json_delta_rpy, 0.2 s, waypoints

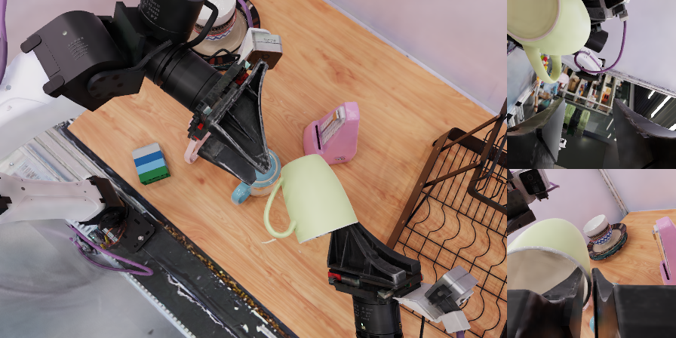R 253 -60 299, 67 70 24, 68 -47 -56, 6. L 212 67 390, 10 -96 -26, 22 -23 95, 47. Camera 132 2 763, 19 17 -97, 65 -76 0

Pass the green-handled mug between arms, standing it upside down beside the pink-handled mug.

{"right": {"position": {"x": -10.7, "y": -3.7, "z": 34.0}, "rotation": {"roll": 5.8, "pitch": -5.3, "yaw": 1.5}, "grip": 0.00}, "left": {"position": {"x": -1.7, "y": -2.0, "z": 0.1}, "rotation": {"roll": 0.0, "pitch": 0.7, "yaw": -1.0}}}
